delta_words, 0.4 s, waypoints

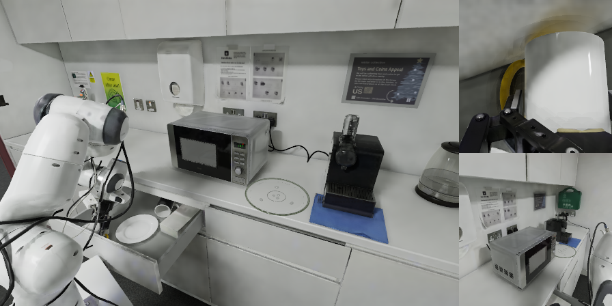R -610 742 779, -35 87 -35, -71 0 70, 87. Camera 580, 0 42 91, 100 1 0

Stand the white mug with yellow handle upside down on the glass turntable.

R left 1 down 3 tipaway 0 open 1
